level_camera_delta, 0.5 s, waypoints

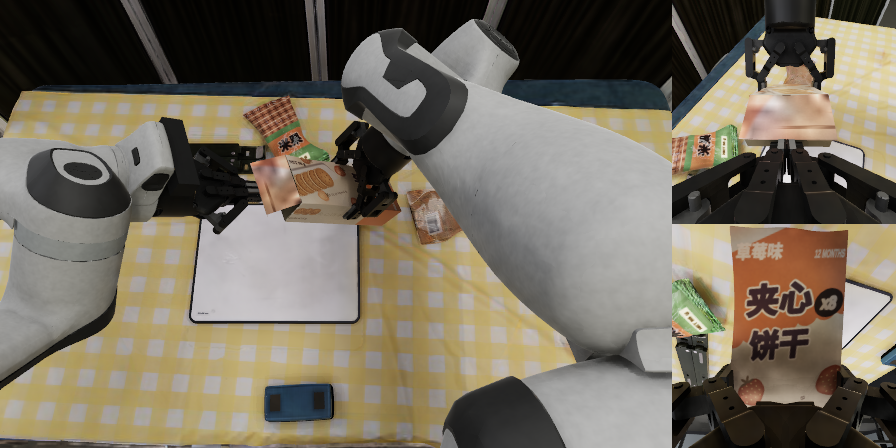R -6 704 338, -55 82 -18, 31 -1 -95, 76. L -130 625 301, 72 65 26, 33 1 -94, 1. Camera 858, -2 93 37, 100 2 0

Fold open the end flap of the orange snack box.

R500500501500500500460 L525464507500500500499
